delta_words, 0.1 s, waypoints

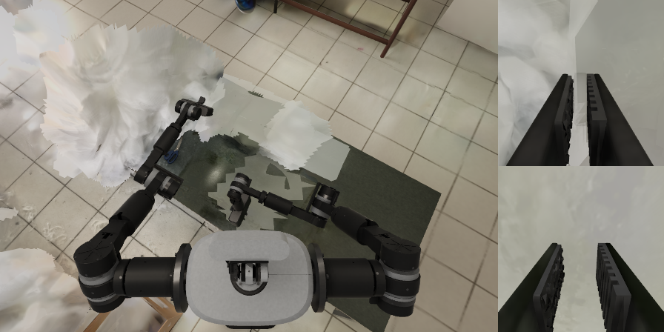R -34 1397 328, 11 99 -5, 40 0 92, 20. L -238 1294 874, 23 82 53, 92 -1 -39, 8. Camera 1414, -1 92 39, 100 1 0

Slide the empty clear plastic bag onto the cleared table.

R left 4 away 2 tipright 1 open 1 L right 0 tipaway 0 close 8
